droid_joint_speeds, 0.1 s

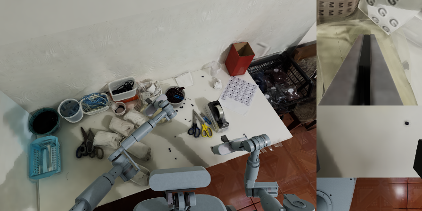R joints 151 -79 -91 -123 21 136 0, 384 -299 148, 30 8 -95, 24 -97 0, 88. L joints -166 -115 140 -43 9 88 -96, 707 80 80, 44 26 -86, 67 -73 12, 0. Camera 61 53 1254, 48 -2 -88, -8 -100 -2

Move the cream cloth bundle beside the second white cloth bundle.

[0.00, 0.00, 0.00, 0.00, 0.00, 0.00, 0.00, 0.00, 0.00, 0.01, 0.13, -0.04, -0.09, 0.00, -0.01, 1.00]
